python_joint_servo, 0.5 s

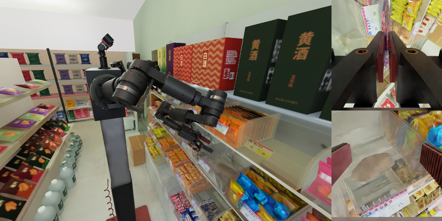R joints -37 60 11 -120 8 125 127, 460 -389 222, 75 -44 -49, -51 -86 0, 79. L joints -18 85 -15 -110 -104 140 -60, 342 273 455, 51 63 -59, -74 -3 -67, 4. Camera -44 -915 700, 35 87 -34, 93 -38 0
right.servo_j([-0.648, 1.045, 0.187, -2.094, 0.137, 2.183, 2.216])
right.gripper.move(0.079)
left.servo_j([-0.308, 1.476, -0.263, -1.912, -1.823, 2.451, -1.049])
left.gripper.move(0.004)

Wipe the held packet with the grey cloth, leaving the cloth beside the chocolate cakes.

right.gripper.move(0.080)
left.servo_j([-0.431, 1.480, -0.277, -1.908, -2.027, 2.482, -1.115])
left.gripper.move(0.000)
